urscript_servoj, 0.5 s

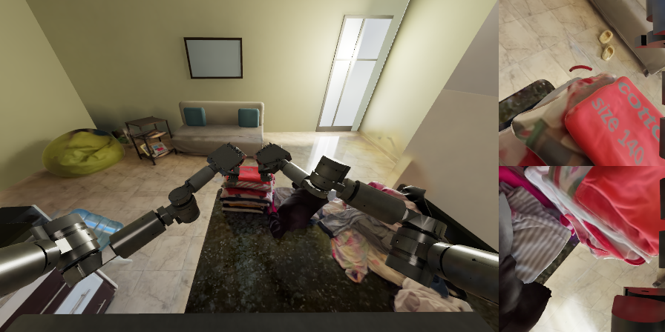R joints -43 90 -151 80 152 37 38, 635 -88 298, 27 -11 -96, -96 -3 -27, 43, tips -59 -65 138, -68 -114 135, -45 -133 135, -5 -90 64. L joints -140 -86 -36 66 -134 12 -57, 643 74 301, 30 8 -95, 95 -17 28, 44, tips -59 83 128, -63 132 123, -41 159 128, -11 105 33. Torso joints 129. Base. Camera 50 1 724, 83 -1 -56, 0 -100 0
servoj([-0.7486, 1.5708, -2.6413, 1.4024, 2.6543, 0.6471, 0.6674]) # right
rq_move(166) # right
set_thumb([-0.059, -0.065, 0.138]) # right
set_index([-0.068, -0.114, 0.135]) # right
set_middle([-0.045, -0.133, 0.135]) # right
set_ring([-0.005, -0.090, 0.064]) # right
servoj([-2.4427, -1.4931, -0.6239, 1.1510, -2.3433, 0.2048, -0.9986]) # left
rq_move(168) # left
set_thumb([-0.059, 0.083, 0.128]) # left
set_index([-0.063, 0.132, 0.123]) # left
set_middle([-0.041, 0.159, 0.128]) # left
set_ring([-0.011, 0.105, 0.033]) # left
set_torso([0.129])
set_base([0.000, 0.000, 0.0000])

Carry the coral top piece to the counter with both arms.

rq_move(162) # right
set_thumb([-0.059, -0.065, 0.137]) # right
set_middle([-0.045, -0.133, 0.134]) # right
rq_move(165) # left
set_thumb([-0.059, 0.084, 0.128]) # left
set_index([-0.063, 0.131, 0.123]) # left
set_middle([-0.041, 0.158, 0.128]) # left
set_ring([-0.011, 0.105, 0.032]) # left
set_base([0.003, 0.025, -0.0185])
